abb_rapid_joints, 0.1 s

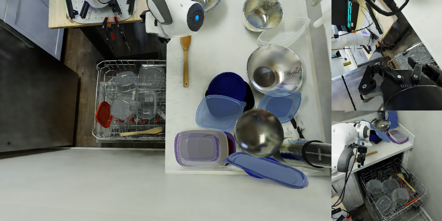R joints 20 27 23 -95 -9 80 90, 377 295 98, -49 -43 -76, 51 56 -65, 87. Camera 859 327 752, -15 2 -99, 9 100 0
MoveAbsJ [19.8,27.1,22.8,-94.7,-8.9,80.3,90.3], vmax, fine, tool0;
g_MoveTo 87.2;

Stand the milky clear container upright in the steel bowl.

MoveAbsJ [18.9,25.0,21.9,-98.6,-15.2,83.2,82.8], vmax, fine, tool0;
g_MoveTo 87.8;
